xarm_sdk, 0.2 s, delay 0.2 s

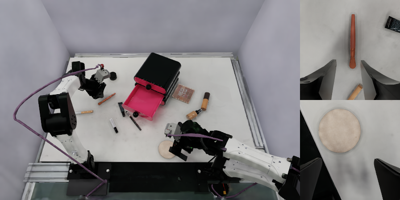R 109 -120 86, 25 56 -79, 93 -36 4, 85. L 409 298 81, 38 -45 -81, -77 -64 0, 43. Camera -163 1 959, 51 2 -86, 1 -100 -2
right.set_servo_cartesian([109.0, -120.3, 86.3, 176.8, -37.6, 71.1])
right.set_gripper_position(819)
left.set_servo_cartesian([408.9, 298.2, 80.6, -180.0, -36.0, -50.1])
left.set_gripper_position(412)

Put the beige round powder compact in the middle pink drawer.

right.set_servo_cartesian([98.9, -118.2, 77.7, 180.1, -37.1, 74.8])
right.set_gripper_position(827)
left.set_servo_cartesian([407.1, 298.0, 77.7, -180.7, -35.4, -49.7])
left.set_gripper_position(418)
